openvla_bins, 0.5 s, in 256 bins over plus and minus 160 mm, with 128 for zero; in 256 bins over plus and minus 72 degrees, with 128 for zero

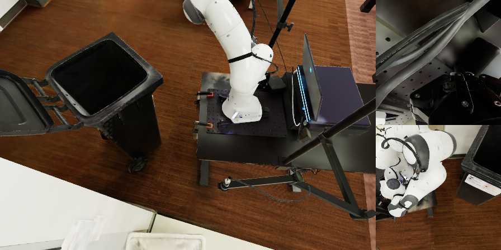R 476 -233 1253, 51 44 74, 63 -77 2, 0. Camera 1058, 1 -44 -90

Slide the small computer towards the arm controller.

128 128 128 128 128 128 0
